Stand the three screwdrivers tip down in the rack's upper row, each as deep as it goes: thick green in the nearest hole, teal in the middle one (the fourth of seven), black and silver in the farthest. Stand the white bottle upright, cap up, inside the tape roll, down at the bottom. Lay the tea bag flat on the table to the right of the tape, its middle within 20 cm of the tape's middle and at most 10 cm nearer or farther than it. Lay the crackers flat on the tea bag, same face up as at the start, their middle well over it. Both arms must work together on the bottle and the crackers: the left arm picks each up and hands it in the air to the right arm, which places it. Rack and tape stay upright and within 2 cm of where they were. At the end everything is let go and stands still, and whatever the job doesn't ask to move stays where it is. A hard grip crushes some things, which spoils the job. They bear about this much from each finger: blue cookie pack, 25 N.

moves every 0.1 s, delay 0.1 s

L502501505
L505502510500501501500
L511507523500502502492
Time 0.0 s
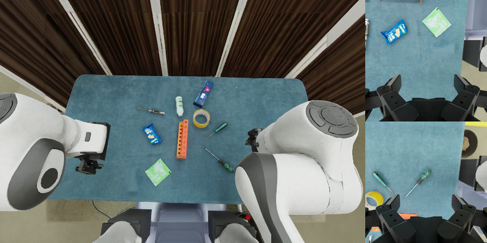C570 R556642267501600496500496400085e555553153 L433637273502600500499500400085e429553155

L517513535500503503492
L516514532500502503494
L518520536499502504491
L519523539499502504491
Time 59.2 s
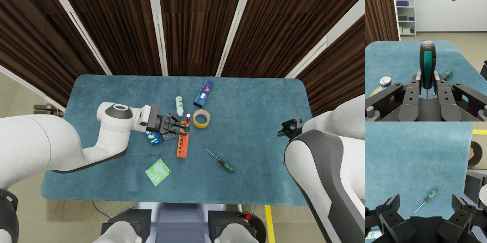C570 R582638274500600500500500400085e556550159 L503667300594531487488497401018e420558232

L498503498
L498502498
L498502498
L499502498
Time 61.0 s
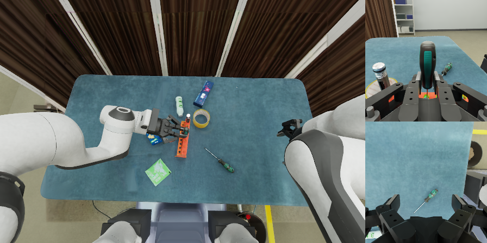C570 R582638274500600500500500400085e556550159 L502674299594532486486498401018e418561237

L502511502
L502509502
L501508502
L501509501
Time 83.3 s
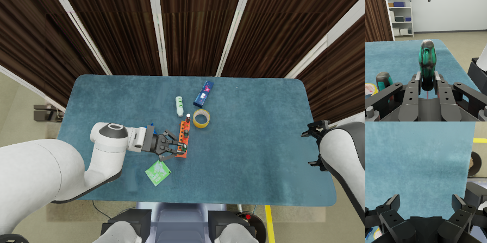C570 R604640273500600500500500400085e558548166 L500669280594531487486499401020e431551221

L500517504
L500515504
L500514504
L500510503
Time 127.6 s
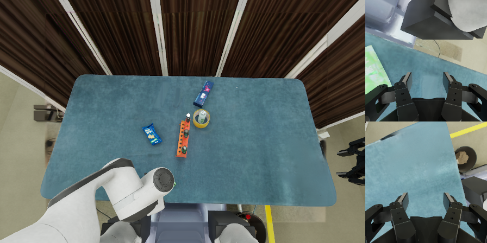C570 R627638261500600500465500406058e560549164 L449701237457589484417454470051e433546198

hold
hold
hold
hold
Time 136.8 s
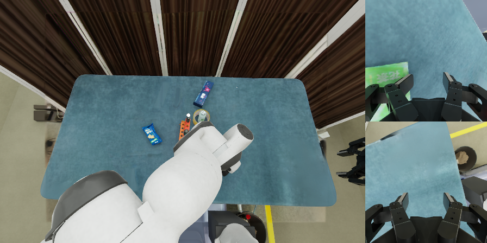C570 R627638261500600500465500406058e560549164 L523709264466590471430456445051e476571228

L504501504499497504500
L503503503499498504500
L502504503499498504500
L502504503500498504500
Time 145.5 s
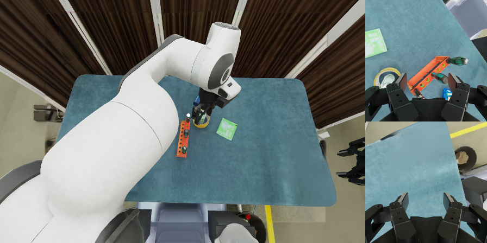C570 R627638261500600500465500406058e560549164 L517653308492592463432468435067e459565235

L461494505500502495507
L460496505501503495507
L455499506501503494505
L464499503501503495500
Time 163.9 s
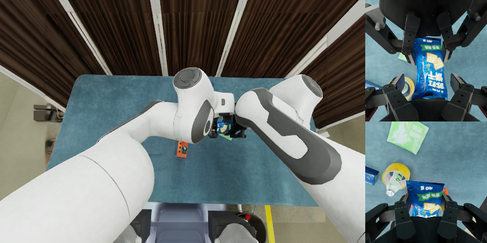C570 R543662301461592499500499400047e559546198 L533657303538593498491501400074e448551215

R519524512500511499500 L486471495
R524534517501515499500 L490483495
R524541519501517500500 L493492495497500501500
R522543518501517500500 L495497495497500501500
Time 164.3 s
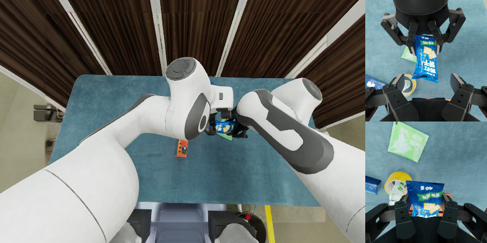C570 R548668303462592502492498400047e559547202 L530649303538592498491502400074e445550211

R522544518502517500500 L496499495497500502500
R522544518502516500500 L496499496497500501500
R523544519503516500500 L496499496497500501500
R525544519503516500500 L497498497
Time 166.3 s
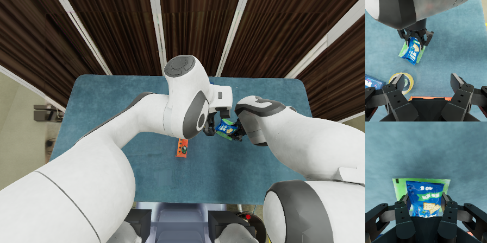C570 R562707311463592513459497409047e554561235 L529648302537593496490499400074e445549211

R505504510503502499500
R505502510503502499500
R504501510503503499500
R504501509503503499500
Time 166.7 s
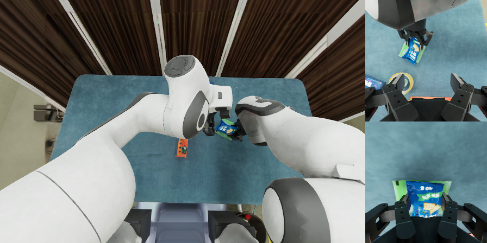C570 R563708311463592513459497409047e554561235 L529648302537593496490499400074e445549211

R504501509503503499500
R503502507
R503502505
R501501502
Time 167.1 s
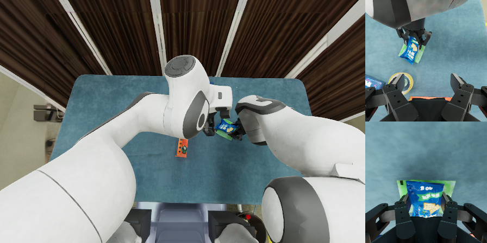C570 R563708313464592516457499410047e554562236 L529649302537593496490499400074e445549211

hold
hold
hold
hold
R500499500500500500527
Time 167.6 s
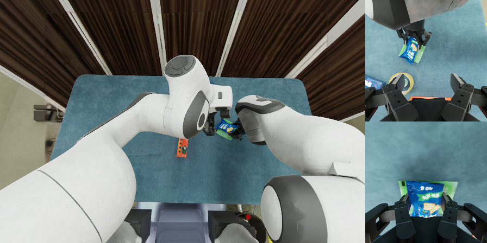C570 R563708314464592517457500410047e554562236 L529648302537593496490499400074e445549211

R500499500500500500527
R500499500500500500524
R500499499500500500516
R500499499499500500507
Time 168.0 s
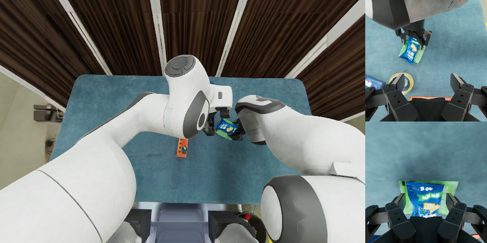C570 R563708314464592517457500410070e554562236 L529648302537593496490499400074e445549211

hold
hold
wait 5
R501497499
R502494498
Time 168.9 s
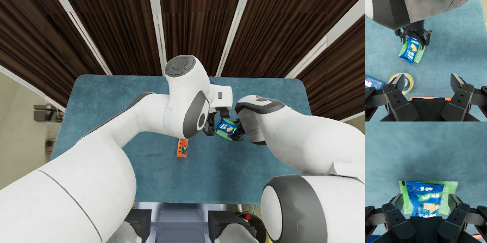C570 R564708314465592517457500410074e554562236 L529648302537593496490499400074e445549211

R506484497
R508474495
R512460492
R514450488
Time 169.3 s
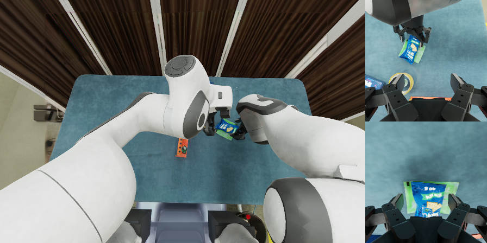C570 R566705314466593516457500410074e555560234 L529648302537593496490499400074e445549211

R516441485
R516435484
R515437485
R513441486
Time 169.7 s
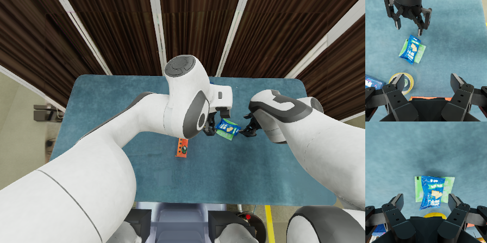C570 R574689314467593516457501410074e558554224 L529648302537593496491499400074e445549211

R509455487
R505468487
R500483488
R497494489
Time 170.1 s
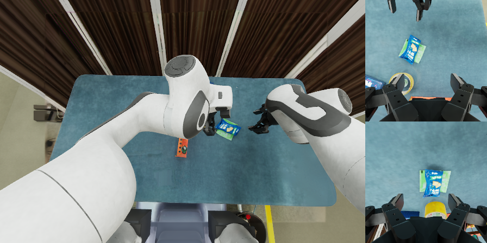C570 R578675313466592518457501410074e561550214 L529648302537593496491499400074e445549211

R496500490
R496501490
R496501491
R496500492
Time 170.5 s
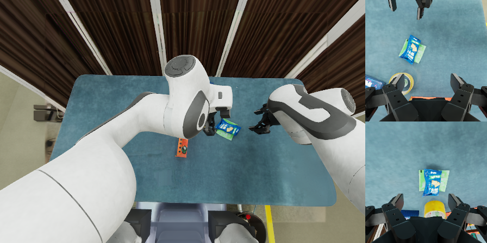C570 R578674312466592517457501410074e561550212 L529648302537593496491499400074e445549211

R497499493
R498498495
R499498497
R500498499
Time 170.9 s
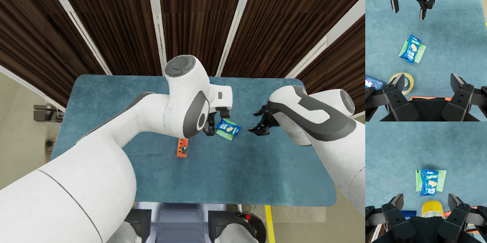C570 R577675311465592516457499410074e561549212 L529648302537593496491499400074e445549211

hold
hold
hold
hold
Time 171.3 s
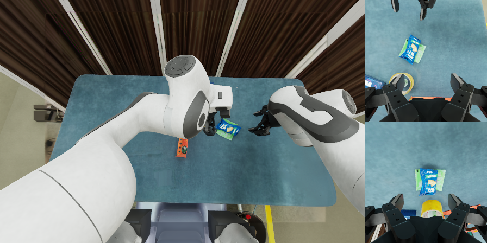C570 R577674311464592516457499410074e561549211 L529648302537593496491499400074e445549211

hold
hold
hold
hold
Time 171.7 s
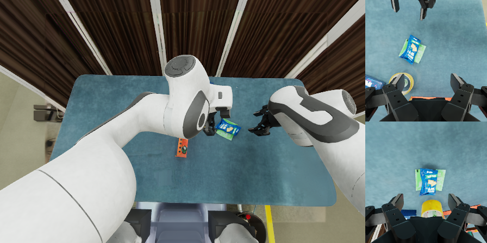C570 R577674311464592516457499410074e561549211 L529648302537593496491499400074e445549211

hold
hold
hold
hold
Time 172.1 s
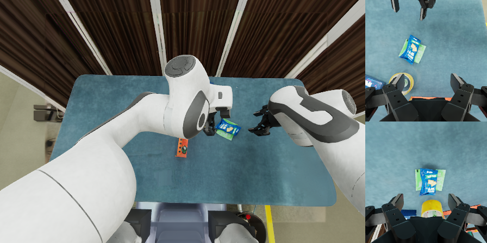C570 R577674311464592516457499410074e561549211 L529648302537593496490499400074e445549211

hold
hold
hold
hold
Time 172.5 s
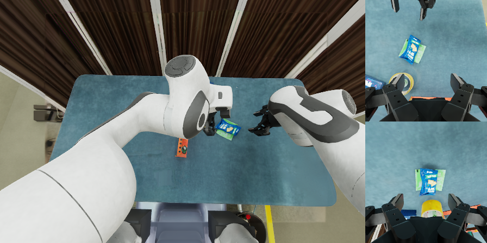C570 R577674311464592516457499410074e561549211 L529648302537593496490499400074e445549211

done
